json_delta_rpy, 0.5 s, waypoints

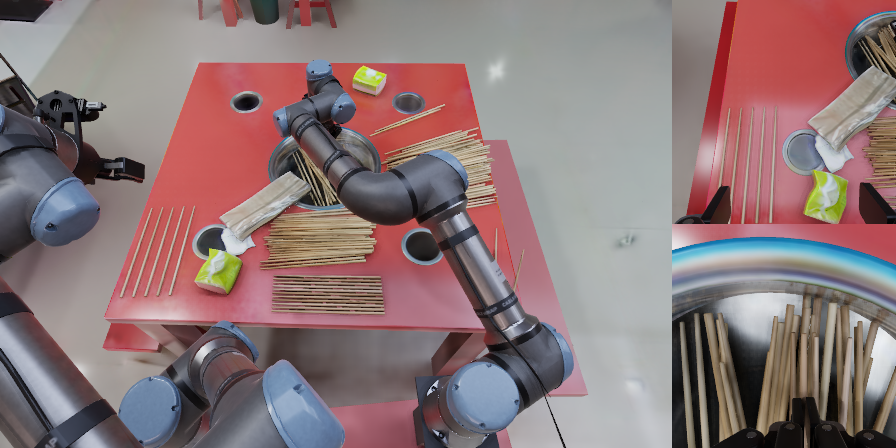R 844 -22 -6, 0 0 -100, 31 -95 0, 6. L 378 361 419, 47 -1 -88, -2 -100 0, 88. Camera -116 -46 989, 54 -1 -84, -4 -100 -2

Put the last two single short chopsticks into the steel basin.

{"right": {"position": {"x": 0.1, "y": -1.2, "z": 6.4}, "grip": 0.27}}
